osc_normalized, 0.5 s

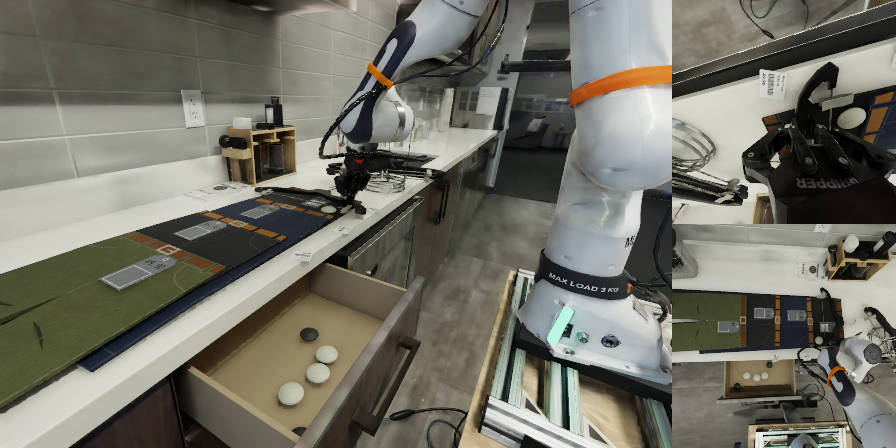R 560 -155 222, 23 -6 -97, 21 98 -1, 23. Camera 80 649 523, 50 -78 -37, -83 -55 3

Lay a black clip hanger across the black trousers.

[0.001, -0.004, 0.001, 0.004, -0.005, -0.005, 0.15]
